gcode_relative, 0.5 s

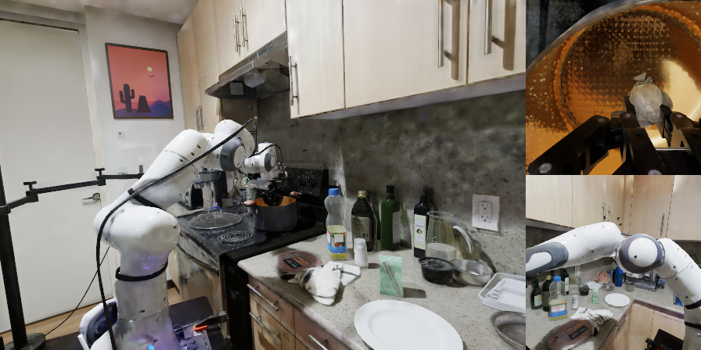R 611 500 87, 10 9 -99, -33 94 5, 24. Camera 32 -665 411, 41 90 -11, 90 -42 -6

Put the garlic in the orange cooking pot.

G91 G1 X2.1 Y0.1 Z-27.4 A-0.6 B0.4 C0.1 S0.2
